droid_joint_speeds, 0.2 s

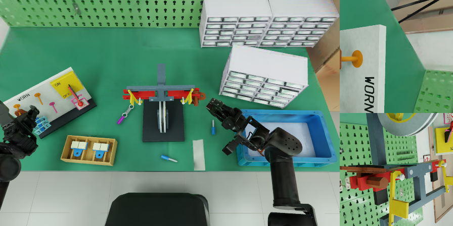R joints -16 -29 5 -69 56 -60 -6, 533 -173 243, 59 79 12, 1 -16 99, 31. L joints 15 55 15 -107 81 27 51, 484 573 220, 70 52 -49, 61 -80 1, 87. Camera 138 -19 990, 43 1 -90, 2 -100 0

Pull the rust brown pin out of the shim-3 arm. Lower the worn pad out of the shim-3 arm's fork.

[0.00, 0.00, 0.00, 0.00, 0.00, 0.00, 0.00, 0.71, 0.66, -0.30, 0.51, -0.78, 0.02, -0.15, 0.13, 0.16]
